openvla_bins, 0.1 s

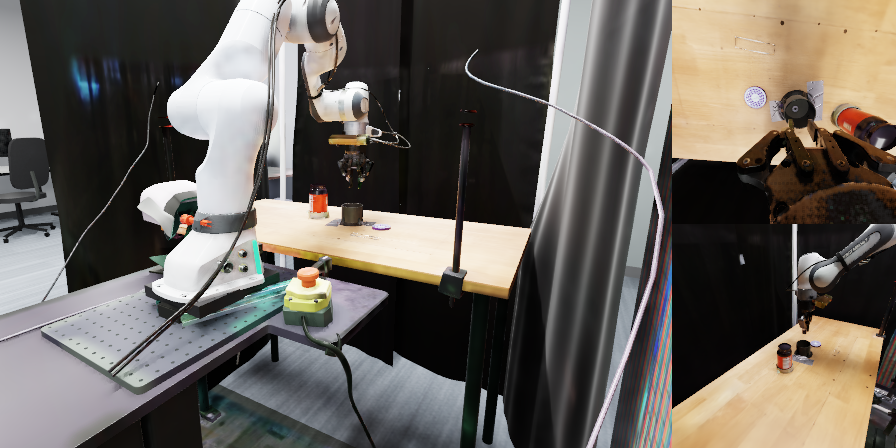R 69 -141 1392, 0 98 22, -91 -10 41, 27. Camera 339, 0 -97 -24

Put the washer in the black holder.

done
